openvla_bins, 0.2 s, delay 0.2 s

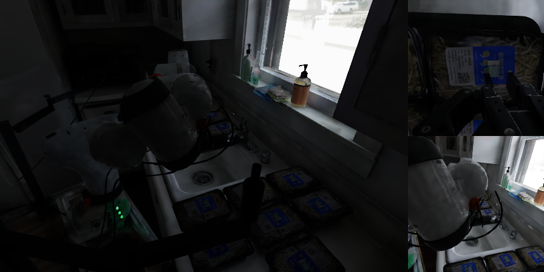R -100 -48 1055, 1 83 56, -91 24 -34, 24. Camera 673, 0 -85 -53

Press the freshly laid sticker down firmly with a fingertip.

127 113 121 127 128 128 245
